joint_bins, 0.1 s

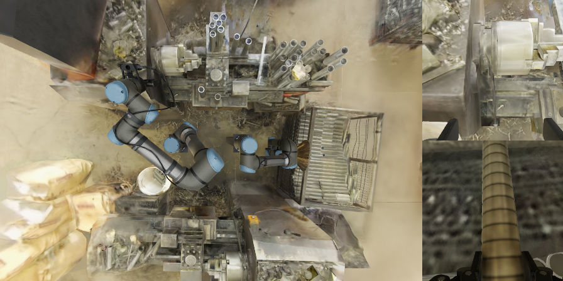R joints -180 -201 -68 43 85 -173, -157 -949 440, -7 -69 -72, 99 -14 3, 44. L joints -45 -54 -110 -85 71 41, 376 345 1354, 50 0 -87, 0 -100 0, 87. Camera 75 -8 2141, -4 0 -100, 0 -100 0

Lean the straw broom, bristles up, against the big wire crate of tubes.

128 128 128 128 128 128 33 128 128 128 128 128 128 254
